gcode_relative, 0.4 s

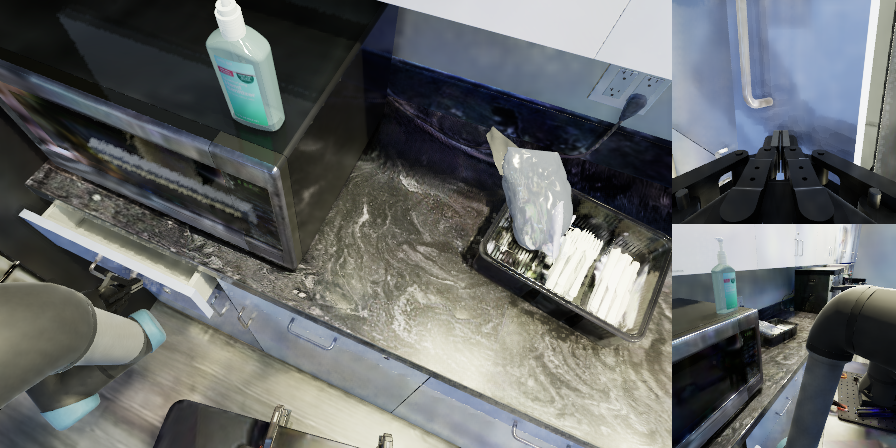R 394 483 90, 74 -16 -65, 63 -13 76, 1. Camera 158 -32 984, 48 11 -87, 23 -97 0

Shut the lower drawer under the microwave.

G91 G1 X23.4 Y-4.8 Z0.2 A0.0 B0.0 C0.0 S0.2
